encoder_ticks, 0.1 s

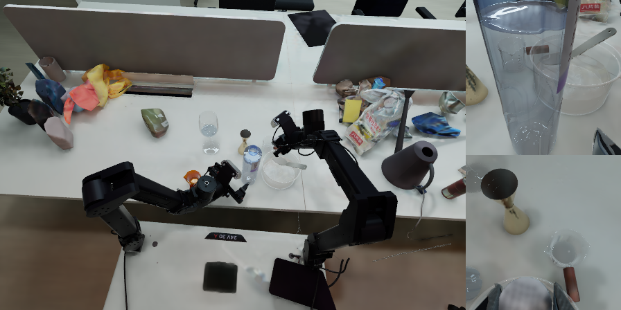R joints 11 82 65 -33 -24 -29, 366 -168 169, 46 51 -73, 74 -68 -1, 32. L joints -62 93 28 49 -17 -3, 241 -40 112, 68 -67 -28, -70 -71 -1, 87. Camera -161 -26 897, 53 2 -85, 7 -100 2
2170,2981,2786,1669,1770,1720,32,1344,3102,2365,2607,1854,2013,87

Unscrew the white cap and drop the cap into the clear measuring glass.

2160,3009,2721,1813,1831,1808,18,1322,2985,2346,2457,1832,1988,88
